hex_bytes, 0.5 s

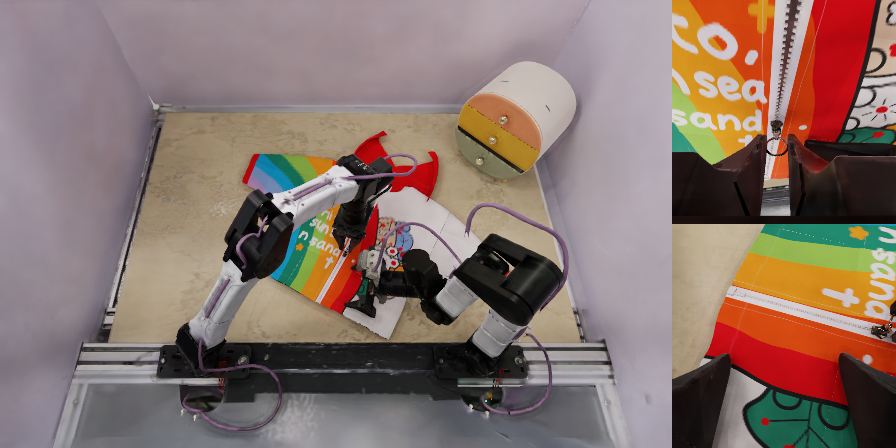R 39 937 321, -92 33 19, 19 -3 98, 86. L 31 923 421, 0 100 -4, 93 -2 -36, 18. Camera 971, 0 89 46, 100 0 0

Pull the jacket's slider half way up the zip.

7FE8047F77F580080508F7EE8107FC800800800FFF
